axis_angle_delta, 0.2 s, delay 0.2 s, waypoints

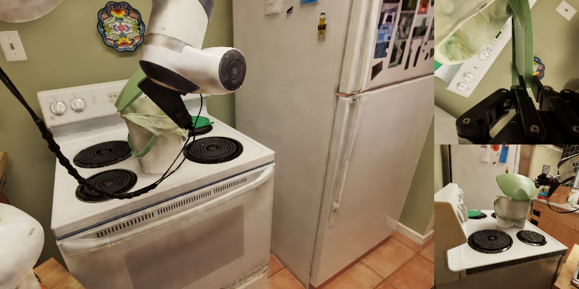R 496 87 339, 34 93 -14, -49 30 82, 16. Camera 5 -461 457, 73 54 -43, 57 -82 -5

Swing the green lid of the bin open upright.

position: -5.2 2.8 3.7; rotation: -0.54 -0.84 0.02 23.9; gripper: 0.0
